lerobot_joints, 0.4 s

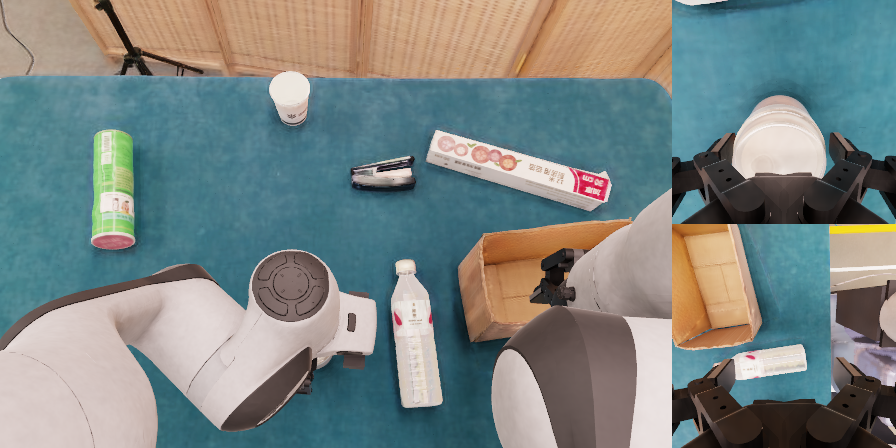R joints 0 -40 1 -154 1 113 46, 325 -242 291, -3 0 -100, -100 0 3, 85. L joints -16 6 -17 -154 5 158 9, 341 19 60, -1 0 -100, -100 2 1, 85. Camera 228 -32 819, 38 3 -93, 6 -100 -1
{"right_j1.pos": 0.1, "right_j2.pos": -39.8, "right_j3.pos": 1.1, "right_j4.pos": -154.2, "right_j5.pos": 1.1, "right_j6.pos": 112.6, "right_j7.pos": 45.5, "right_grip.pos": 100, "left_j1.pos": -15.8, "left_j2.pos": 5.5, "left_j3.pos": -17.4, "left_j4.pos": -153.6, "left_j5.pos": 4.7, "left_j6.pos": 158.3, "left_j7.pos": 8.8, "left_grip.pos": 100}

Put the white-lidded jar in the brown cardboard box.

{"right_j1.pos": 0.1, "right_j2.pos": -39.8, "right_j3.pos": 1.1, "right_j4.pos": -154.2, "right_j5.pos": 1.1, "right_j6.pos": 112.6, "right_j7.pos": 45.5, "right_grip.pos": 100, "left_j1.pos": -15.9, "left_j2.pos": 4.8, "left_j3.pos": -17.6, "left_j4.pos": -153.8, "left_j5.pos": 4.7, "left_j6.pos": 158.4, "left_j7.pos": 9.0, "left_grip.pos": 100}
